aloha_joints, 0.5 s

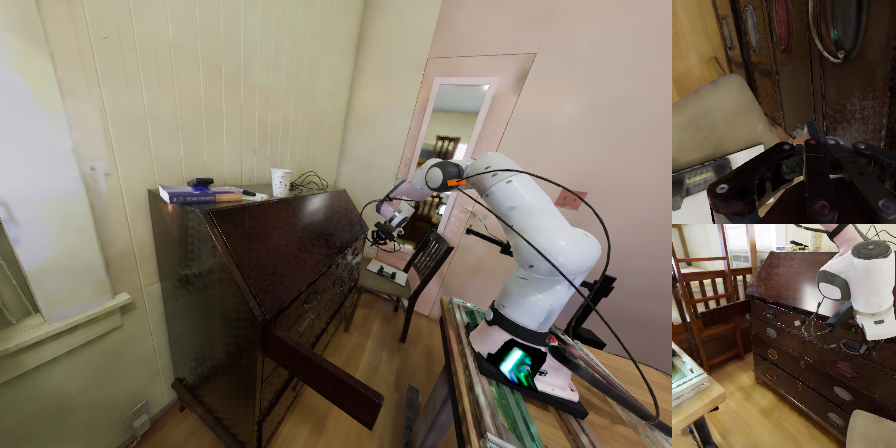R joints -39 51 -13 -92 65 152 2, 491 -562 -34, 44 -9 -89, 88 -18 45, 0. Camera 348 584 438, 32 -89 -32, -91 -39 16
[-0.673, 0.894, -0.231, -1.605, 1.135, 2.654, 0.026, 0.00]

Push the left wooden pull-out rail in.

[-0.537, 0.731, -0.296, -1.871, 1.047, 2.697, 0.065, 0.00]
